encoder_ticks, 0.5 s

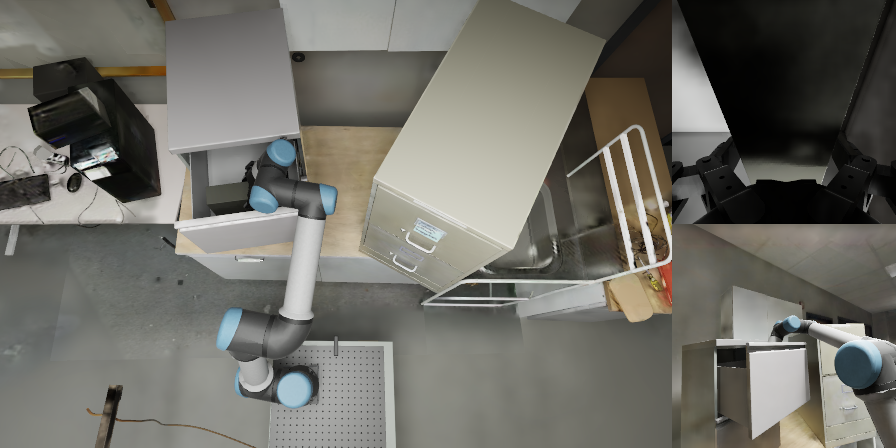R joints -190 -69 45 -56 -61 69, 612 147 507, -6 51 -86, -99 -13 -1, 81. Camera 120 -141 1720, 30 0 -95, 0 -100 0
-119,1267,2555,1410,1359,2836,81

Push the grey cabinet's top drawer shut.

-120,1269,2540,1427,1362,2834,85
